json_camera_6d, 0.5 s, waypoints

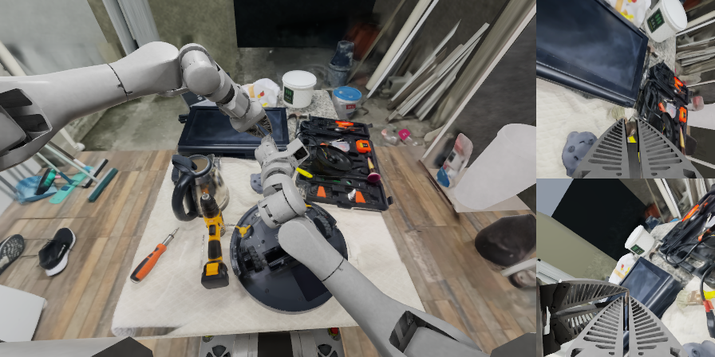R 3 -132 725, -8 -56 82, 58 65 50, 5. L -6 -159 748, 42 21 88, 81 -52 -26, 18. Base. Head 0 50. Camera 650, 1 -65 -76
{"right": {"position": [0.003, -0.132, 0.725], "rotation": [0.812, -0.518, -0.270, 0.578, 0.647, 0.497], "gripper": 0.005}, "left": {"position": [-0.006, -0.159, 0.748], "rotation": [-0.403, -0.829, 0.389, 0.813, -0.519, -0.263], "gripper": 0.018}, "base": [0.000, 0.000, 0.000], "head": [0.000, 0.865]}

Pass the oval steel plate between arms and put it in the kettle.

{"right": {"position": [0.002, -0.130, 0.726], "rotation": [0.811, -0.522, -0.264, 0.577, 0.641, 0.506], "gripper": 0.011}, "left": {"position": [-0.006, -0.160, 0.748], "rotation": [-0.399, -0.832, 0.385, 0.816, -0.514, -0.264], "gripper": 0.012}, "base": [0.000, 0.000, 0.000], "head": [0.000, 0.859]}
